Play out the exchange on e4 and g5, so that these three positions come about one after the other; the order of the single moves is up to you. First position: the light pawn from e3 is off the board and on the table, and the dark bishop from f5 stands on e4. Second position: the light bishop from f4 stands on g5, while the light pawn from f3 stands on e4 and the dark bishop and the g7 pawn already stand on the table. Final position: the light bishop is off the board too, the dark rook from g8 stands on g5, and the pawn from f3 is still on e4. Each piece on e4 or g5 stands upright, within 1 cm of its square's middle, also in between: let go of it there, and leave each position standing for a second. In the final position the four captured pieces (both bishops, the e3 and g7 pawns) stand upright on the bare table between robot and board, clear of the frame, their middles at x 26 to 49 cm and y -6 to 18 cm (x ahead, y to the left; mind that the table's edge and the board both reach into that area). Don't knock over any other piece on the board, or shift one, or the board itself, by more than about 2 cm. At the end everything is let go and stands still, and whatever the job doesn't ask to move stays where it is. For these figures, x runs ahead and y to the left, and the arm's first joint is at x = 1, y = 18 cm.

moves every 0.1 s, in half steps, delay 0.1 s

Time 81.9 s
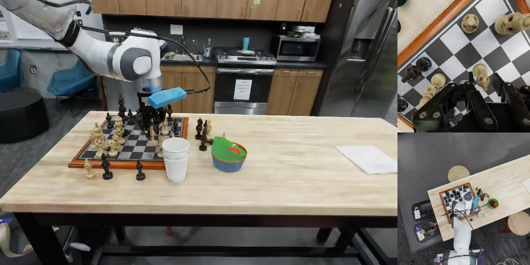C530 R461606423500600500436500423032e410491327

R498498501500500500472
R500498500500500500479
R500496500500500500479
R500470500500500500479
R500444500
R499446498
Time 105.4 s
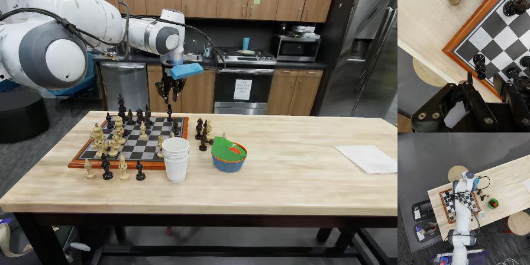C530 R473592472493599512426503433040e424525356

R483494506500504513500
R483494506500504513500
R489496506501504508500
R493498505502504506500
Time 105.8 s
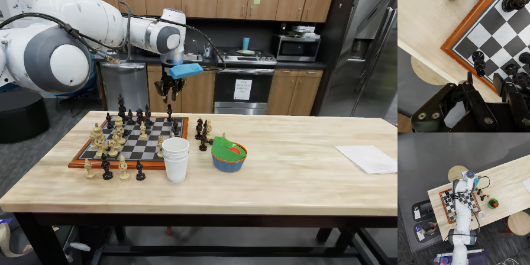C530 R471592473490599512425501434040e424526356

R496500501
hold
hold
hold
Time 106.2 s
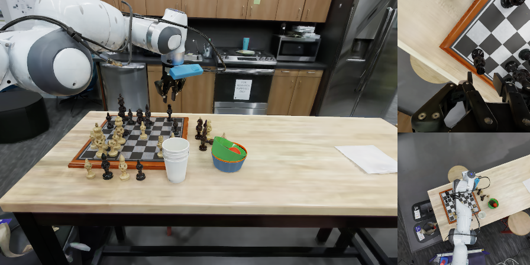C530 R471592473488598513424500435040e425527357

hold
R499522498
R499542498
R499554498
R500546500
R500540500
R500532500
